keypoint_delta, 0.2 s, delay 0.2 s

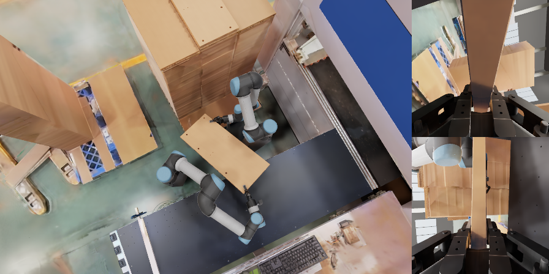R 305 1827 -28, -31 27 91, 11 96 -25, 18. L 52 2010 557, -98 8 -16, -12 -96 25, 17. Camera 1941, 0 98 20, 100 0 0

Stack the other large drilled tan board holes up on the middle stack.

R480488500507512499503478509 L496476506501516501497483511
